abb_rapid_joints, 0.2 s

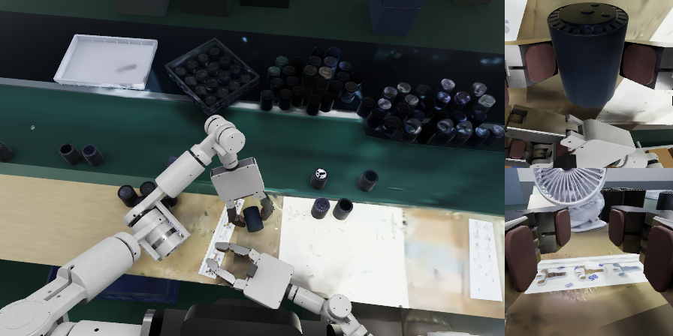R joints 94 -73 -130 -94 -74 -29 88, 330 142 62, 37 93 -6, 93 -37 -4, 51. L joints -142 -112 127 -53 -43 105 -67, 468 7 55, -29 -28 -91, 27 -94 21, 38. Camera 19 -8 1278, 48 3 -88, 8 -100 1
T_ROB_R: MoveAbsJ [93.9,-73.2,-130.0,-93.5,-74.1,-28.8,87.9], vmax, fine, tool0;
T_ROB_R: g_MoveTo 51.0;
T_ROB_L: MoveAbsJ [-142.2,-112.1,127.1,-53.3,-42.8,105.0,-66.9], vmax, fine, tool0;
T_ROB_L: g_MoveTo 37.6;

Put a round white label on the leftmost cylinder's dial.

T_ROB_R: g_MoveTo 56.8;
T_ROB_L: MoveAbsJ [-140.9,-108.5,131.5,-66.0,-46.5,106.1,-68.5], vmax, fine, tool0;
T_ROB_L: g_MoveTo 25.8;
